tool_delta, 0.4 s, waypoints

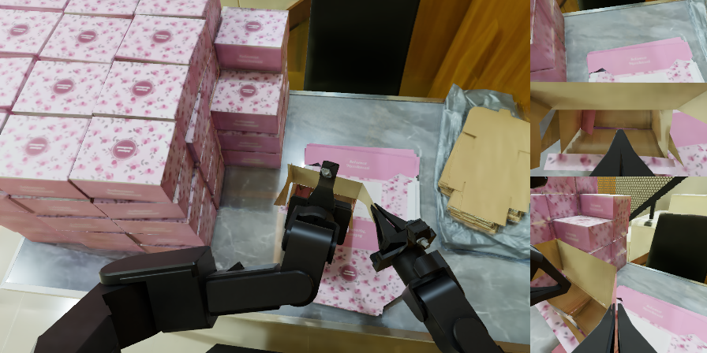R 160 624 257, -39 9 92, 92 -2 40, 2. L 71 644 288, 23 67 71, 95 0 -31, 0. Camera 834, -5 88 47, 100 6 0

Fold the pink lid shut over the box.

R485493504501499502498 L455506533501497499500
